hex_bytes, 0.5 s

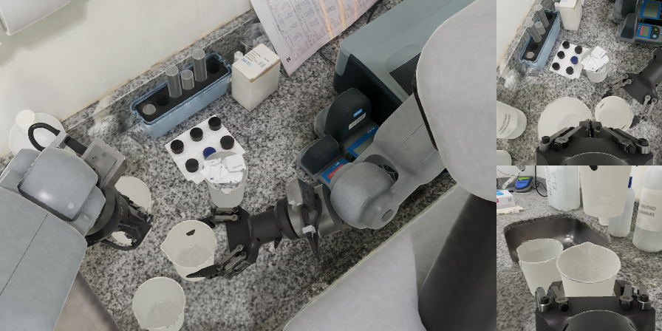R -97 953 363, -88 45 -15, -17 0 99, 72. L -146 800 364, 17 91 39, 83 8 -55, 4. Camera 1016, 0 87 49, 100 0 0

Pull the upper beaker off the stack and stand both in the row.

76A7C86AD87C7F77DA53185C9037F17C47FE888FFF
